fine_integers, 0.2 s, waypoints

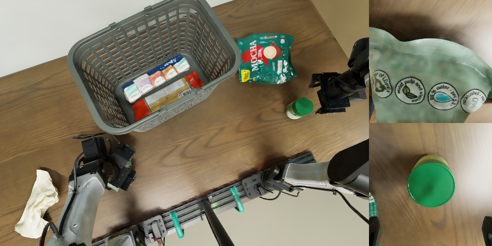R 196 -461 157, -2 -5 -100, -95 31 1, 85. L 225 244 17, 3 3 -100, -78 -62 -4, 105. Camera 157 25 776, 19 -9 -98, -36 -93 1
19647,-46131,15666,18225,-25034,401,8474,22451,24419,1717,-27950,13490,-297,10487

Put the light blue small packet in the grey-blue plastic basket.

19673,-46241,14689,18304,-24982,427,10520,22423,24418,1704,-27953,13492,-287,6462
